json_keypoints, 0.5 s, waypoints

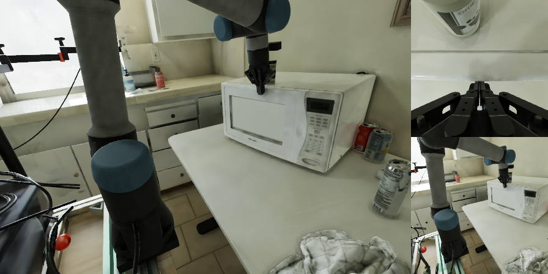R 538 219 302, 17 5 -98, 26 -97 0, 1. Camera 28 -392 469, 35 84 -42, 90 -42 -9
{"arm": {"points": [517.6, 213.8, 420.6, 535.0, 229.7, 302.4, 540.4, 209.2, 302.4]}}

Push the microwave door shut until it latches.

{"arm": {"points": [496.6, 206.2, 431.1, 521.1, 226.0, 314.9, 527.2, 206.7, 314.7]}}
